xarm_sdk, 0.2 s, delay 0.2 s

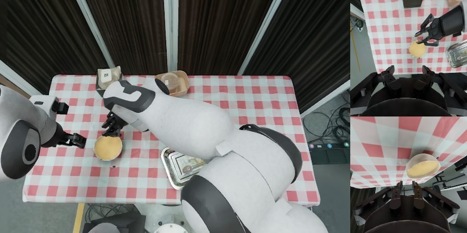R 414 312 97, -32 70 -64, -94 -30 14, 30. L 306 361 247, 0 0 -100, 5 -100 0, 84. Camera 177 -2 897, 37 5 -93, 11 -99 -1
right.set_servo_cartesian([414.0, 311.8, 97.4, 167.6, 49.4, -82.0])
right.set_gripper_position(299)
left.set_servo_cartesian([306.0, 361.2, 247.0, -179.7, 0.0, 2.8])
left.set_gripper_position(837)

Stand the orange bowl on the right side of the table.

right.set_servo_cartesian([412.2, 309.7, 96.4, 167.4, 49.2, -82.2])
right.set_gripper_position(298)
left.set_servo_cartesian([306.0, 361.2, 247.0, -179.8, -0.1, 2.8])
left.set_gripper_position(836)
